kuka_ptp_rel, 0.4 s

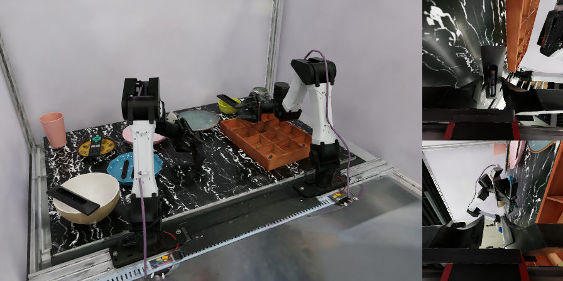R joints -9 114 44 68 -78 90, 364 -185 153, 36 93 -1, -2 0 -100, 40. L joints -22 122 79 -16 49 -27, 356 10 58, 3 -83 -56, -18 -56 81, 44. Camera -633 421 705, 78 -37 -51, -44 -90 0

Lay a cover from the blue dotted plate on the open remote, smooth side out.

R: PTP_REL {A1 -0.06, A2 0.00, A3 -0.32, A4 0.00, A5 0.00, A6 -0.04}
R: GRIP(39.9)
L: PTP_REL {A1 -4.34, A2 0.63, A3 6.58, A4 -10.80, A5 -13.04, A6 4.09}
L: GRIP(27.8)
